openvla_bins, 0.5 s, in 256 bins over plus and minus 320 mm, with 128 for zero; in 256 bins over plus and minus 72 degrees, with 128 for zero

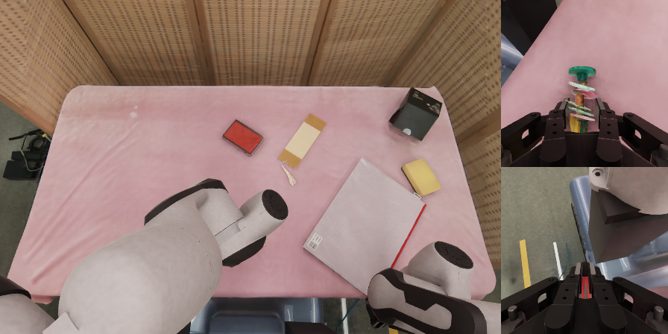R 343 415 755, -15 75 64, -96 -26 7, 8. L -102 238 806, -47 50 73, -43 -85 31, 31. Camera 870, 2 -35 -94

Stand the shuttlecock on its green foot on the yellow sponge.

128 128 128 128 128 128 0 128 125 122 128 128 128 93
